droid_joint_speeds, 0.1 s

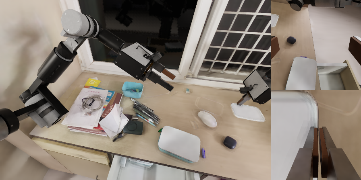R joints 154 -51 -103 -78 54 134 -64, 577 -552 113, 3 13 -99, 97 -25 0, 2. L joints -153 -103 138 -90 -89 74 14, 445 -108 371, -40 -82 -40, -92 33 23, 73. Torso joints 474. Base. Camera 134 2 629, 72 0 -69, 0 -100 0

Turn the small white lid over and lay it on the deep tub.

[0.00, 0.00, 0.00, 0.00, 0.00, 0.00, 0.00, 1.00, -0.14, 0.01, -0.04, 0.08, -0.23, -0.04, 0.37, 0.00, 0.000, 0.000, 0.000, 0.00]
